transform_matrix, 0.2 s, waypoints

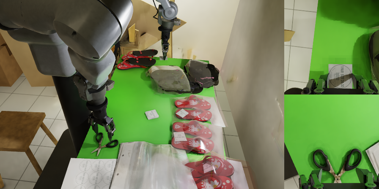R 182 -186 47, 0 0 -100, 93 -36 0, 66. L 382 479 46, 0 1 -100, 14 -99 -1, 45. Camera 417 -737 748, -11 76 -64, 99 14 0
right matrix: 0.364 0.931 -0.001 0.182 0.931 -0.364 -0.002 -0.186 -0.003 0.000 -1.000 0.047; gripper: 0.066
left matrix: 0.990 0.140 -0.001 0.382 0.140 -0.990 0.005 0.479 0.000 -0.005 -1.000 0.046; gripper: 0.045

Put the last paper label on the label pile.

right matrix: 0.365 0.931 -0.002 0.182 0.931 -0.365 -0.003 -0.186 -0.004 0.000 -1.000 0.047; gripper: 0.067
left matrix: 0.998 0.066 -0.002 0.379 0.066 -0.998 0.007 0.453 -0.002 -0.007 -1.000 0.060; gripper: 0.042
